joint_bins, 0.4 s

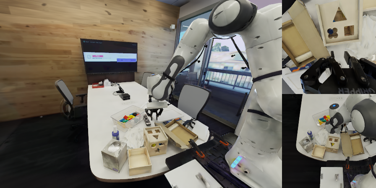R joints 27 24 -4 -131 -10 153 53, 480 193 207, 0 -10 -99, 37 92 -10, 35. Camera -106 577 656, 86 -39 -34, -41 -91 2

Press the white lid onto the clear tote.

109 134 117 138 148 126 137 102
